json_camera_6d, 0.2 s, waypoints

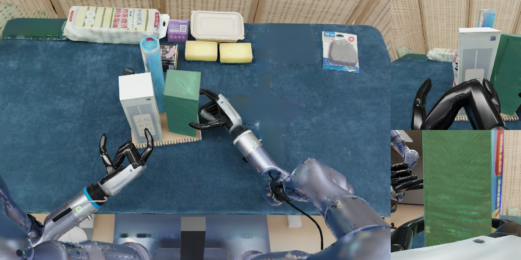R -10 -52 841, -95 -5 -30, -7 -92 38, 81, tips -12 83 132, -19 151 143, -26 78 89, -36 77 70, -51 83 60. L -170 11 728, -14 -80 58, 99 -12 7, 90, tips 27 72 133, 40 148 140, 37 73 85, 46 78 65, 62 74 56. Camera 850, 2 -44 -90
{"right": {"position": [-0.010, -0.052, 0.841], "rotation": [0.298, -0.387, -0.873, -0.072, -0.921, 0.384], "gripper": 0.081, "thumb": [-0.012, 0.083, 0.132], "index": [-0.019, 0.151, 0.143], "middle": [-0.026, 0.078, 0.089], "ring": [-0.036, 0.077, 0.070], "little": [-0.051, 0.083, 0.060]}, "left": {"position": [-0.170, 0.011, 0.728], "rotation": [-0.013, -0.580, -0.814, 0.990, -0.124, 0.073], "gripper": 0.090, "thumb": [0.027, 0.072, 0.133], "index": [0.040, 0.148, 0.140], "middle": [0.037, 0.073, 0.085], "ring": [0.046, 0.078, 0.065], "little": [0.062, 0.074, 0.056]}}

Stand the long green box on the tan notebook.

{"right": {"position": [-0.011, -0.048, 0.844], "rotation": [0.291, -0.397, -0.870, -0.076, -0.916, 0.393], "gripper": 0.096, "thumb": [-0.012, 0.080, 0.134], "index": [-0.018, 0.154, 0.142], "middle": [-0.026, 0.078, 0.089], "ring": [-0.036, 0.077, 0.070], "little": [-0.051, 0.083, 0.060]}, "left": {"position": [-0.169, 0.010, 0.729], "rotation": [-0.014, -0.570, -0.821, 0.989, -0.129, 0.073], "gripper": 0.096, "thumb": [0.027, 0.072, 0.133], "index": [0.040, 0.147, 0.140], "middle": [0.037, 0.073, 0.085], "ring": [0.046, 0.078, 0.065], "little": [0.062, 0.074, 0.056]}}
